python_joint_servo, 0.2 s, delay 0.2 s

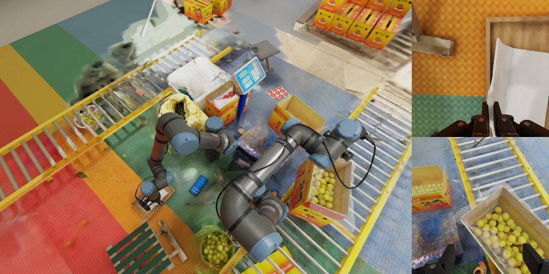R joints -73 -55 -111 -78 84 15, 374 -287 686, 48 1 -88, 0 -100 0, 87. L joints 277 -48 115 -156 -89 -18, -516 35 116, 0 0 -100, -42 91 0, 9. Camera -381 -426 1534, 23 47 -85, 90 -44 0
right.servo_j([-1.267, -0.953, -1.930, -1.369, 1.458, 0.263])
right.gripper.move(0.087)
left.servo_j([4.829, -0.833, 2.002, -2.715, -1.562, -0.319])
left.gripper.move(0.009)

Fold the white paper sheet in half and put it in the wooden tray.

left.servo_j([4.814, -0.834, 1.993, -2.700, -1.566, -0.333])
left.gripper.move(0.000)
